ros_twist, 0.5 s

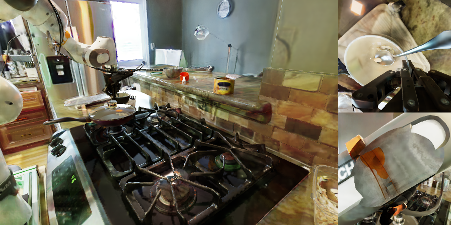R 489 507 72, 7 20 -98, -90 -42 -15, 6. Camera 177 -539 384, 52 77 -36, 83 -56 -2

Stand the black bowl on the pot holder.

twist: {linear: {x: 0.001, y: 0.000, z: -0.013}, angular: {x: -0.01, y: -0.01, z: 0.01}}
gripper: {position: 0.000}
